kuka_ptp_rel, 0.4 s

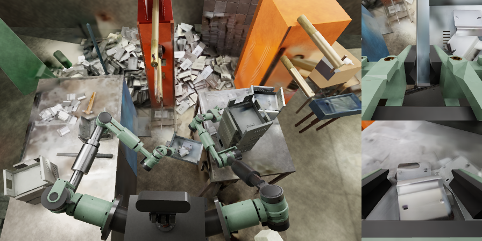R joints -46 102 90 -38 128 -72 -83, 720 -366 28, 48 -63 -61, -84 -54 -10, 73. L joints -1 87 17 -109 -53 75 -118, 411 27 85, 44 -12 -89, -26 -97 0, 12. Camera -104 -48 1385, 49 1 -87, 3 -100 1

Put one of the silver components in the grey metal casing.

R: PTP_REL {A1 0.65, A2 -0.14, A3 -0.04, A4 2.70, A5 -0.28, A6 1.20, A7 1.87}
R: GRIP(74.5)
L: GRIP(0.0)
